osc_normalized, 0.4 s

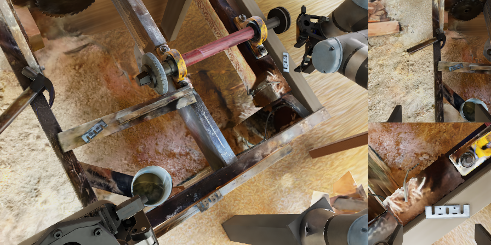R 500 -470 66, -1 0 -100, 80 -60 -1, 87. L 376 309 426, 50 2 -86, 0 -100 -2, 88. Camera 371 275 857, 13 -35 -93, -49 -84 25

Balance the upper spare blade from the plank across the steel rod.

[0.005, -0.007, -0.006, 0.004, 0.006, 0.005, -1.00, 0.000, 0.000, 0.000, 0.000, 0.000, 0.000, -1.00]
